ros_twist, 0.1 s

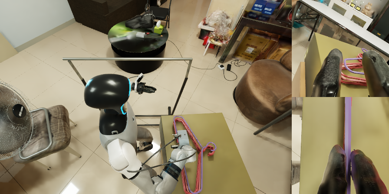R 287 -67 817, 8 48 -87, 100 -6 6, 6. L 192 240 925, 91 -41 5, -38 -79 47, 21. Camera 73 -269 1584, 8 58 -81, 99 -14 0

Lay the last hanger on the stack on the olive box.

right_twist: {linear: {x: 0.001, y: 0.001, z: -0.005}, angular: {x: 0.00, y: 0.00, z: 0.00}}
right_gripper: {position: 0.000}
left_twist: {linear: {x: -0.002, y: 0.005, z: 0.004}, angular: {x: 0.00, y: 0.00, z: 0.00}}
left_gripper: {position: 0.022}
